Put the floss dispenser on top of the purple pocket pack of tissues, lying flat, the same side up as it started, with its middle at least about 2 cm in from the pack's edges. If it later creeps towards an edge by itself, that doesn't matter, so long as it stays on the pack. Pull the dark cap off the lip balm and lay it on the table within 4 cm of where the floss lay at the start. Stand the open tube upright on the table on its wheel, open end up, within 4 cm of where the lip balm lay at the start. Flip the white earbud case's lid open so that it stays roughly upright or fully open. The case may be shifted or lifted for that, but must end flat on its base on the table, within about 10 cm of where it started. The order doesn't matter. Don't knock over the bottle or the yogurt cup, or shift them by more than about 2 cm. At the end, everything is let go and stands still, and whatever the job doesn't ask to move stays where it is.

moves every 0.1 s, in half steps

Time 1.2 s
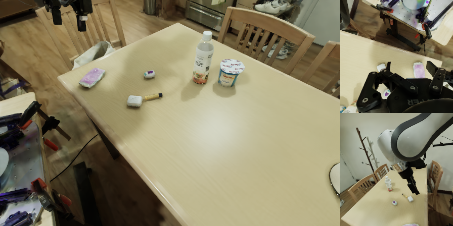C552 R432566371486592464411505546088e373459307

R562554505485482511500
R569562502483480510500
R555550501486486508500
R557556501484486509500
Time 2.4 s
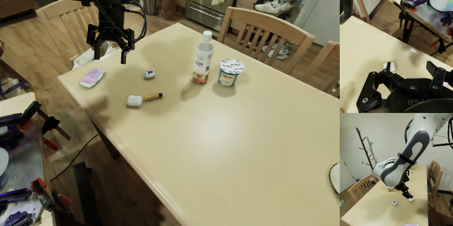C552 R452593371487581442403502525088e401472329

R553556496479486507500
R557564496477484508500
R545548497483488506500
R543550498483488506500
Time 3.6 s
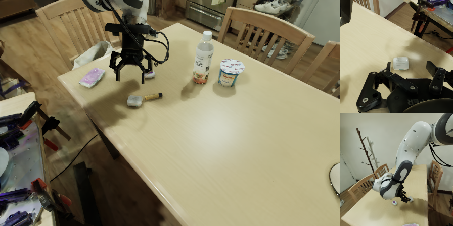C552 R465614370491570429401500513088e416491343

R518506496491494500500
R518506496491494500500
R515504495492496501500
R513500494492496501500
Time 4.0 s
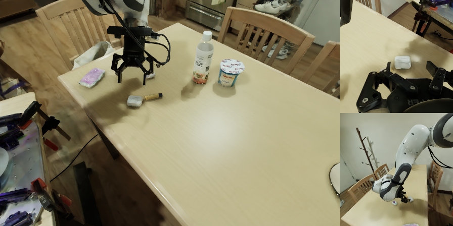C552 R466616370492569428401500511088e417493344

R513496494494498501500
R511492495494498501500
R511490495494498501500
R508490494494498501500
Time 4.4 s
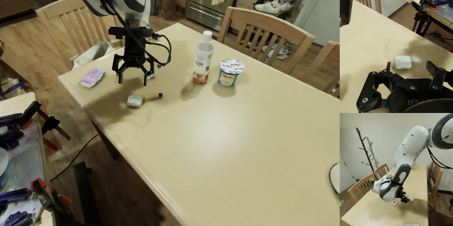C552 R466617370492568427401500511088e417494345

R508490494496496500500
R507492497
R505496498
R501496497
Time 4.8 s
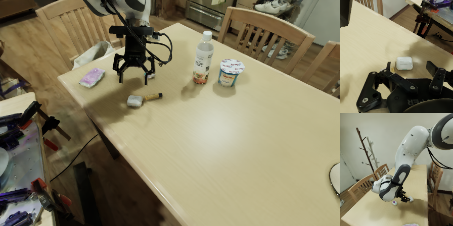C552 R467616370493567426400500510088e417494345

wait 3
R500516491
R500530485
R500530485
R499538483502502499490
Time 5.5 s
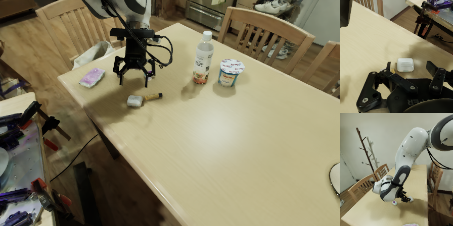C552 R467617368492566425400499510087e417495346

R500540485504502498490
R501540487504502498491
R499538487
R498534490505502498500
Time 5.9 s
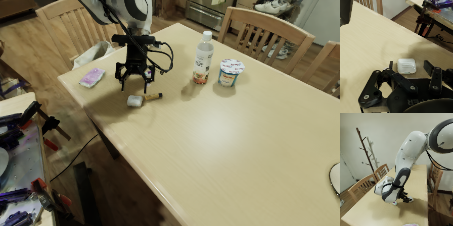C552 R467621365492565424400499510077e418497346

R498526495505502498500
R498524495507502497500
R499524494507502497500
R499528492507502497500
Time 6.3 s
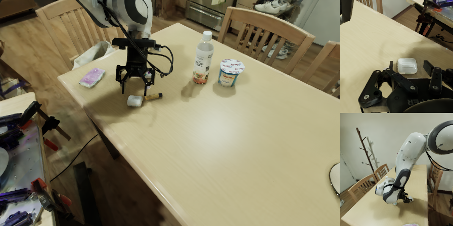C552 R467623365492565424400498510077e419498346

R498526490507502497500
R497524493505502496500
R496518495505502496500
R497514499506502495500
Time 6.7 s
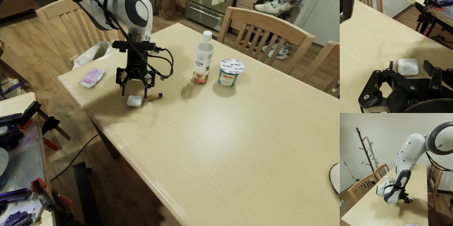C552 R467625363492565424400498509077e419499346

R496512502506502495500
R496512502506502495500
R496512500506502495500
R495508498505502498500
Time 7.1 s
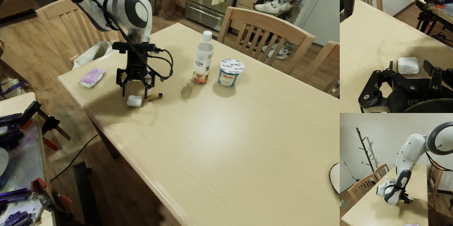C552 R467627364492566425400499510077e419499346

R497504497
R497498499
R498494501
R496492502
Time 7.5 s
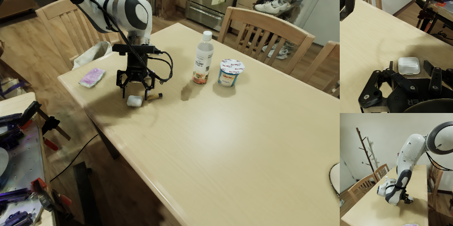C552 R467627363492567426401500510077e420498346

R497492503
R498496501
hold
hold
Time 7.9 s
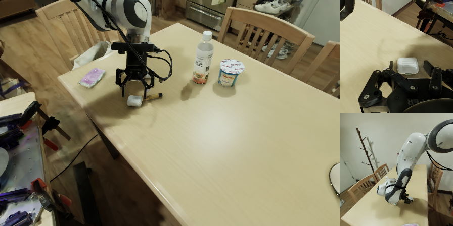C552 R467626364492567426401500510077e419497345

hold
hold
R501502502500500500465
R501502502500500500465
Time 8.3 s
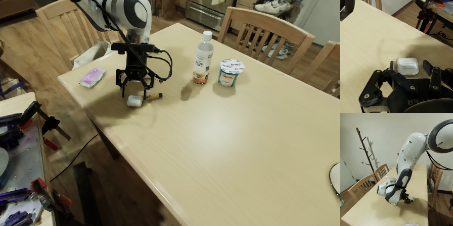C552 R467626363492567426401500510069e419497345

R501502502500500500468
R501502502500500500478
R501502502500500500488
R501502502500500500490
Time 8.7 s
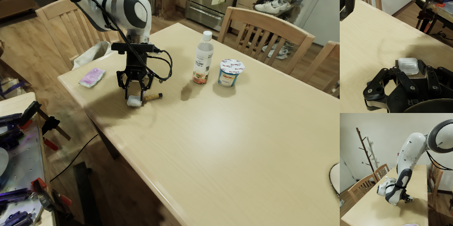C552 R467626363492567426401500510052e419497345

R501502502500500500490
R501502502500500500490
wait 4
R501500502506500499490
R500498500514500498490
R500494500529500496490
R498490496544500496490
R494488492553500496490
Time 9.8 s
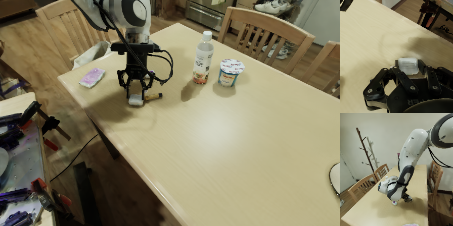C552 R468626364494573432400501510052e419493342

R489486485557500496490
R483482481560500497490
R478482481560500497490
R478480479560500497490
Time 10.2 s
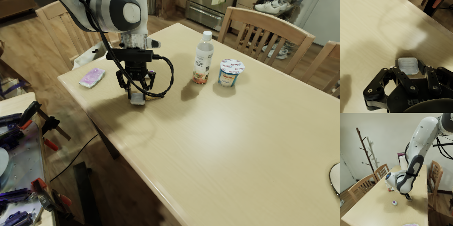C552 R470626364497591460401502511052e416481329

R475478478558498498490
R475478478558498498490
R477476478556498497490
R481476478555498495490
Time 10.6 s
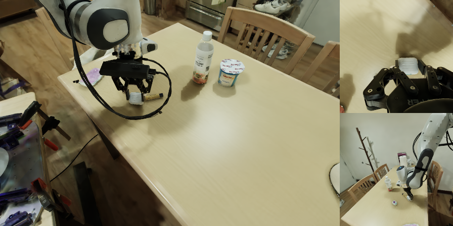C552 R469625363498599489401500512052e413474318

R485476476555498495490
R487478475554498493490
R490480474553496492490
R492484473552496490490
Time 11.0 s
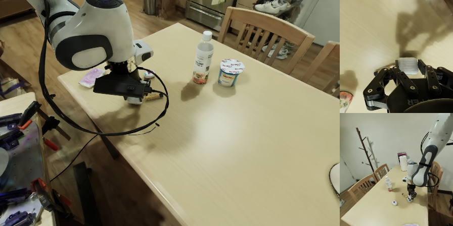C552 R467623362501598518401498512052e413472305

R495488474552496490490
R499496478555498491490
R502502486558498492490
R505504496562500492490
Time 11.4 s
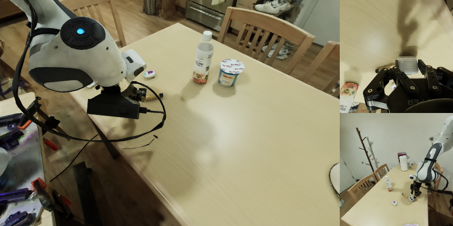C552 R466622357504591540401500511052e417476283

R506504504565500493490
R506502513565498493490
R507500516565498493490
R508498518558500492490
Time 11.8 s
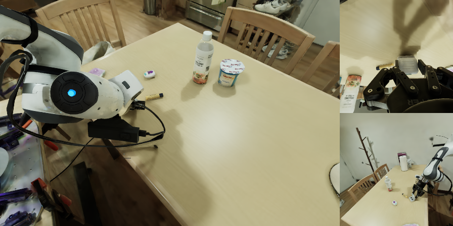C552 R465623355505579561401499510052e421491256

R509498520549500491490
R508498518534500493490
R507502515520498495490
R505508511509496496490
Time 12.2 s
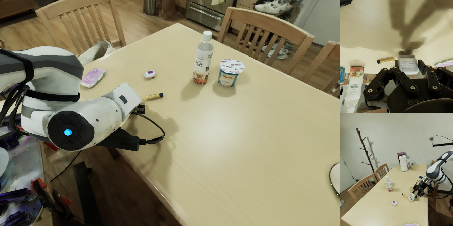C552 R466622357509565576401499513052e417509238

R502510505503496497490
R501512502
R501514497
R501514497
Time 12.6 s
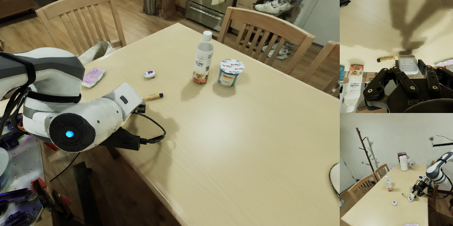C552 R466622358509564577401500512052e417511237

R499512498
R498508501
R498504501
hold
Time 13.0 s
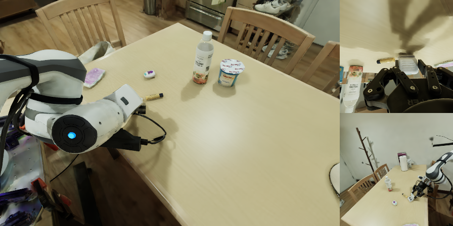C552 R467623357509564576401500511052e418511238

hold
hold
hold
R500500500498500501527
R500500500498500501527
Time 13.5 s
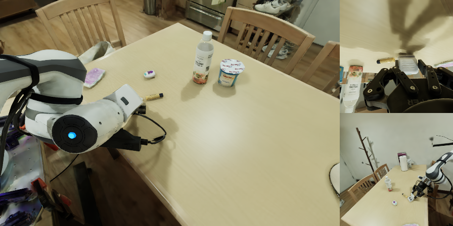C552 R467623357509564576401500511052e418511238

R500500500498500501527
R499500498499500503517
R499500498499500503508
hold
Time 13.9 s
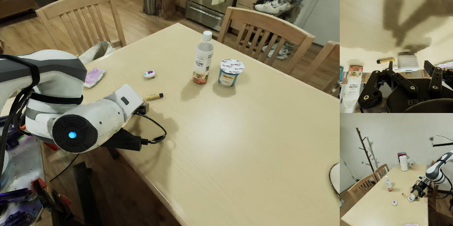C552 R467623358508564576401500511079e418511238

hold
hold
hold
hold
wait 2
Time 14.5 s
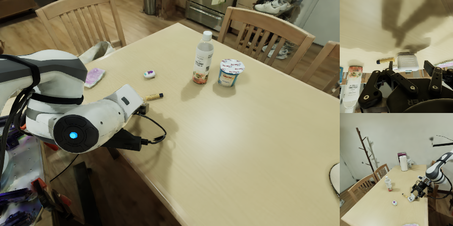C552 R466623358508564576401500511079e418511238

R499490494
R498482490
R499466487
R499450483497502499500
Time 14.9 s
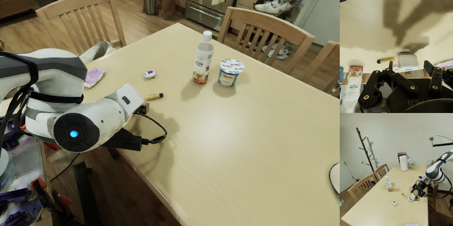C552 R467622357508564576401499511079e417509238

R499446494493510499500
R497448503487518499500
R498462525477526504500
R504472542470534502500
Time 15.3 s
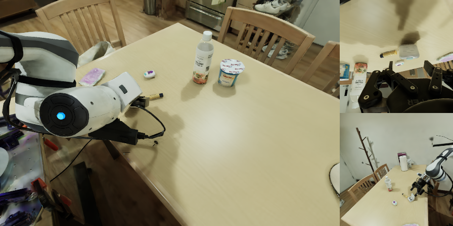C552 R468615359512568573402497519079e417501244

R509484555463538506500
R514488561460540505500
R520490559459542505500
R528488553459544505500
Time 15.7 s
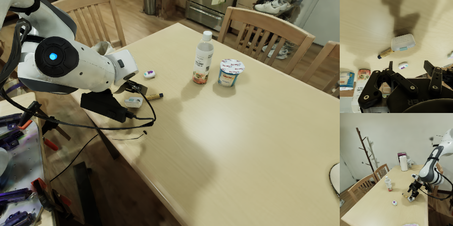C552 R467615368518578560406495535079e425489266

R535488548461546506500
R542488545461546506500
R542488545465546509500
R535494535472538510500e382444711
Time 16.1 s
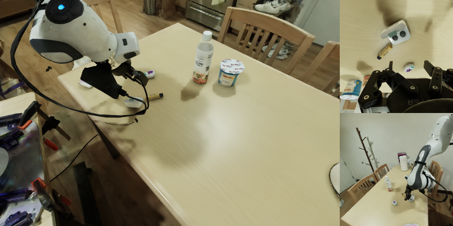C552 R470616378523589539416498555079e418475303

R531490530478534510500e383462670
R525488522486528508500e404476624
R517498519487528510500e418490605
R512504517486526513500e429498591
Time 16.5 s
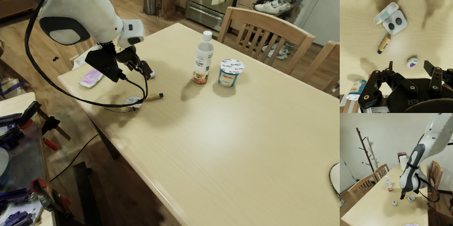C552 R474612385525592530424499565079e404470322

R509518520481530517500e438510591
R507526506481524515500
R511536510478530519500
R517544514475534522500
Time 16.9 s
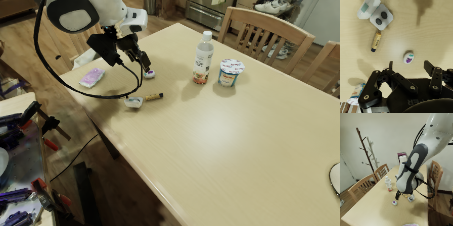C552 R473609393520595523434496575079e395470331

R525554522472538526500
R534558522471536524500
R537560510474528516500
R538564503475524513500
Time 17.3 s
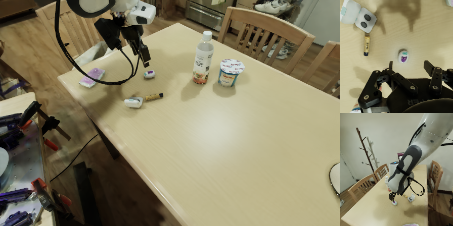C552 R473610401510599513448494585079e393474339

R535564495477520512500
R532562492479518512500
R530558489481516511500
R528556483482512508500
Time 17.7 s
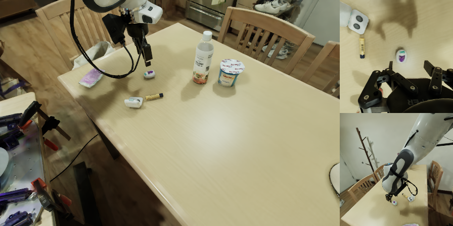C552 R475612405505600508457495590079e394478344

R524554480484510507500
R524554480484510507500
R522556481484510507500
R521556479485508507500
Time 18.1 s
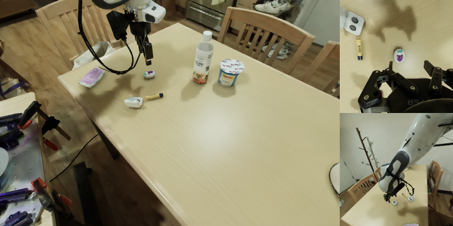C552 R476613408501600505462495592079e396481347

R521554473486504504500
R520552467488502503500
R519550463490502502500
R518548461490500502500
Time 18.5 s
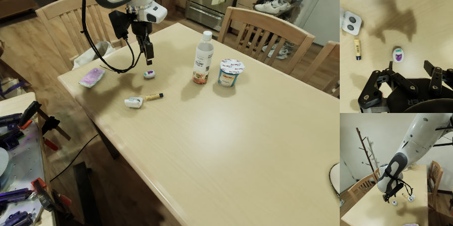C552 R476613409501600504463496593079e396482348

R516548462490500502500
R516544467492500501500
R512532477494498501500
R507516490
